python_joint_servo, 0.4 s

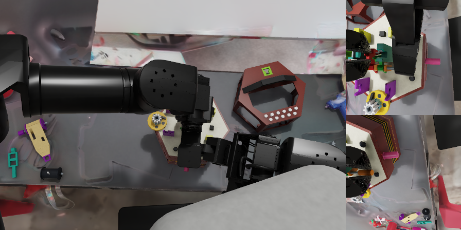R joints -45 -54 85 -129 53 4 43, 310 18 150, 28 58 -76, 13 76 63, 11. L joints -90 25 -112 -105 -26 -8 -63, 388 -13 162, 16 -8 -98, 15 99 -5, 10. Camera 151 56 914, 31 -2 -95, -5 -100 0
right.servo_j([-0.779, -0.936, 1.487, -2.247, 0.928, 0.078, 0.742])
right.gripper.move(0.011)
left.servo_j([-1.568, 0.431, -1.956, -1.832, -0.458, -0.145, -1.099])
left.gripper.move(0.010)

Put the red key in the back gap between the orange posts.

right.servo_j([-0.792, -0.934, 1.479, -2.225, 0.911, 0.061, 0.734])
right.gripper.move(0.000)
left.gripper.move(0.000)
